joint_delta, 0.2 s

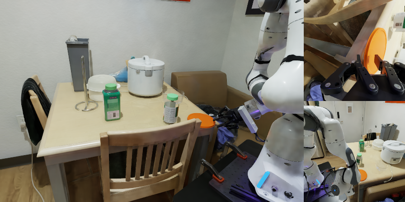R joints -34 21 -19 -150 95 125 -78, 337 -219 16, 69 34 -64, 59 26 77, 39. Camera -59 642 516, 67 -62 -41, -66 -75 6

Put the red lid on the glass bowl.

R502512506509522502486501
